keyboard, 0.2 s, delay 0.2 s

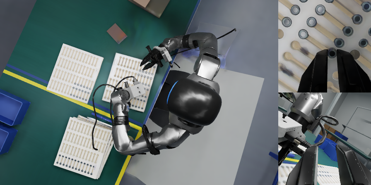R 19 940 136, -70 -30 -65, -47 -50 73, 17. L -26 1058 24, 34 93 11, 34 -1 -94, 8. Camera 1099, 0 100 3, 100 0 0

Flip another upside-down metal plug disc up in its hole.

L> x6
